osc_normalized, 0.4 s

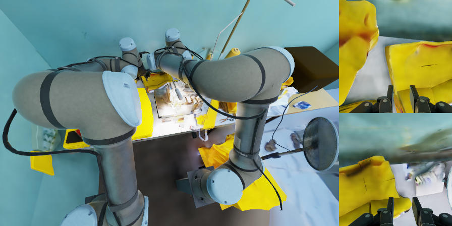R 751 -250 103, 19 -22 -96, -8 -98 21, 32. L 722 -25 79, 19 -23 -96, 5 -97 24, 28. Camera 69 4 740, 46 -19 -86, -22 -97 10

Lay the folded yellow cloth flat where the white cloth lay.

[-0.030, 0.022, 0.154, 0.000, 0.000, 0.000, 0.28, -0.020, 0.030, 0.136, 0.000, -0.004, -0.002, 0.22]
